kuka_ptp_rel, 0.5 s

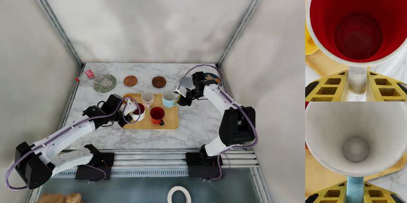R joints 9 92 67 -50 -32 -59, 317 -171 123, 14 55 -83, 95 -32 -5, 11. L joints -37 63 46 -41 6 10, 208 118 135, 33 -41 -85, -76 -65 2, 15. Camera -109 -6 852, 50 -1 -86, -1 -100 1

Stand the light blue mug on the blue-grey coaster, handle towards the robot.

R: PTP_REL {A1 0.24, A2 -0.20, A3 0.01, A4 -0.23, A5 0.44, A6 0.20}
R: GRIP(0.0)
L: PTP_REL {A1 -0.10, A2 -0.01, A3 0.01, A4 0.10, A5 -0.21, A6 -0.12}
L: GRIP(0.0)
